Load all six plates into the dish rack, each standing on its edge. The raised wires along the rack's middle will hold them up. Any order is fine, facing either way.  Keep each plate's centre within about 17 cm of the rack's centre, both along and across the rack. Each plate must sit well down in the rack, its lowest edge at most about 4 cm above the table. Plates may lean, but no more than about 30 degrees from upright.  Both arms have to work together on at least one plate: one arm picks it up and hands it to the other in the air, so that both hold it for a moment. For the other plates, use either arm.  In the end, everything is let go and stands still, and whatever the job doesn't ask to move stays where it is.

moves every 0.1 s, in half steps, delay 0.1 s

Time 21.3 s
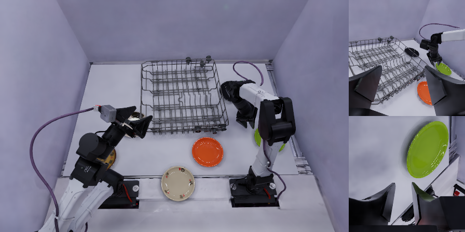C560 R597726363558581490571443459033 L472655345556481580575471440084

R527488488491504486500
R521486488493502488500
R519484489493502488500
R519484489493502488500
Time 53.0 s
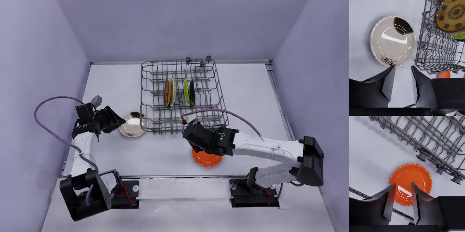C560 R524710332480579558576474560032 L432715361530567568575439528033

R522536380504496421500 L433556470485510466500
R528536412508500428500 L482538494487518469500
R531536440511502436500 L515526511488520473500
R544530487513508447500 L536508514493522480500
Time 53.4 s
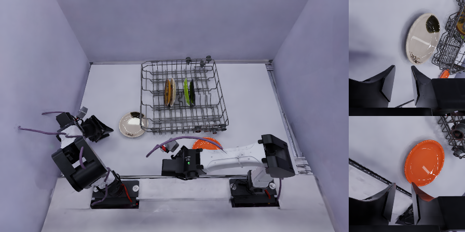C560 R521720314504583555560454565032 L421727357539571559565434537033

R547526515512510456500 L537500510494518484500
R545512525513508466500 L529488507498514486500
R539500528511506473500 L524482504501510489500
R535488526512504480500 L520480502502508490500
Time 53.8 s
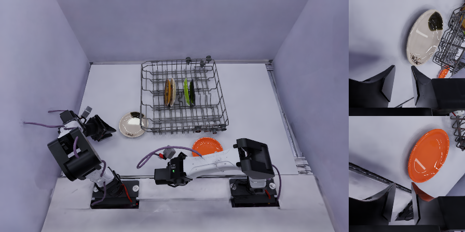C560 R524727314518581556555445562032 L424730359544572555565433536033

R531480518511502483500 L520480499502508490500
R528476515510500484500 L520480499502508490500
R529478512510500484500 L520480499502506490500
R529478512510500484500 L518482500501506492500
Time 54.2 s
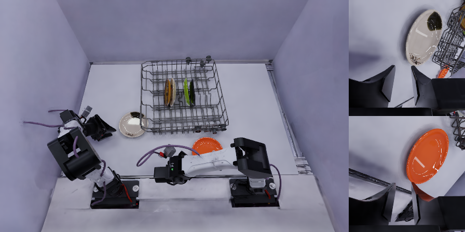C560 R524728315519581556556445562032 L424729359545571555565432535033

R529476512510500484500 L514488498499504493500
R526478512508498485500 L509492498
R522482508507498486500 L503496497
R517488504504500489500
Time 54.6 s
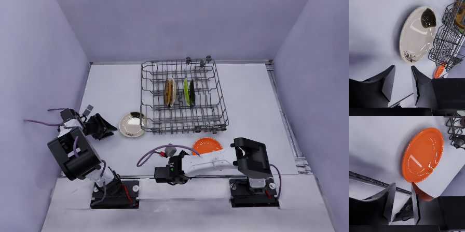C560 R526726317522578559553440560032 L426727359549569553563430533033

R511492501502500493500
R504496499 L496502501
R502500499 L496500501
L497500503
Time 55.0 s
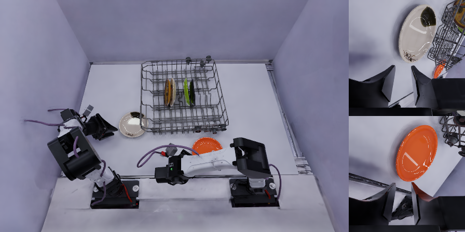C560 R528725317525576560551437559032 L427727359549569553563430534033

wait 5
R504526499499500490500
R510548502498502478500
R515564506497504471500
R516568507498504470500
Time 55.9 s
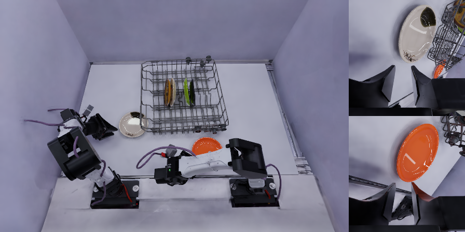C560 R530730317532574559545433559032 L426727359549569553563430533033

R515548511499506480500
R510532515498508488500
R507516518499510496500
R507510518499510498500
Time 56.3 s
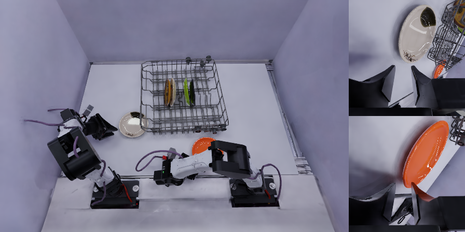C560 R533736319542570558540429558032 L426727359549569553563430533033

R505508512499506498500
R502506506
R500506503
R500506503
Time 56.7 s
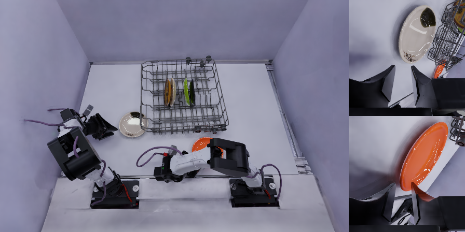C560 R533736321544570557541429557032 L426727359549569554563430533033

R500506503
R500504503
R501506502
R501510502499502498500
R501512502499502496484
R501516502498502494484
R501514502499502496472
R500506500499502498483
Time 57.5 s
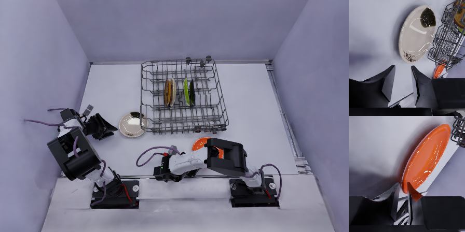C560 R533738321546569556539428557009 L426727359549569554563430533033

R499498493498498501491
R498496486500498506495
R499492477500494506495
R498488470498490507495
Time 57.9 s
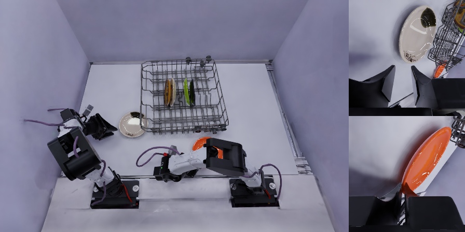C560 R534738321546568557538427557006 L426727359548569553563430533033

R500478463498486510495
R502466459499486514495
R505442462499490524495
R509422467499496530495
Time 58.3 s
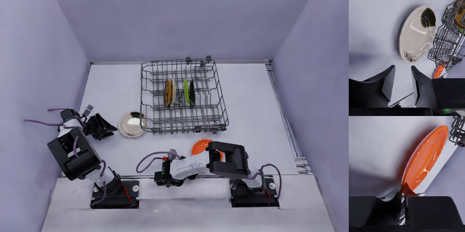C560 R533735318539570560537428559005 L426727359548569553563430533033

R523394462498500535495
R539374457500504537495
R559356458494502536495
R573346465490500537495
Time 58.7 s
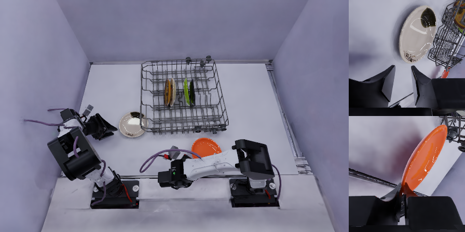C560 R532719314521577561553439559005 L426727359548569553563430533033

R568352503484496543495
R558358535482490547495
R542372572483486551495
R531382599487484553495
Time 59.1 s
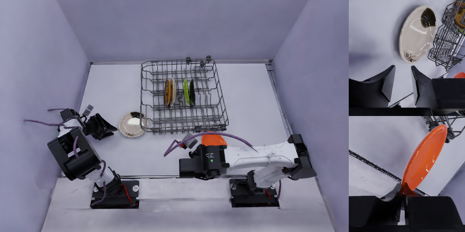C560 R540696318499583556569460561005 L426727359548569553563430533033

R522404610493480553495
R507420611498478557495
R494434614504474557495
R481438618507472562495
